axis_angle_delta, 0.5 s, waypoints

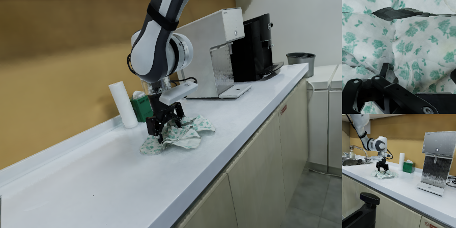R 647 93 10, 3 -1 -100, -2 100 -2, 83. Camera 193 439 276, 74 -60 -31, -67 -69 -25

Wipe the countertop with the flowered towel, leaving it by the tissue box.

position: 5.4 -7.4 -3.0; rotation: 0.45 0.85 -0.26 1.9
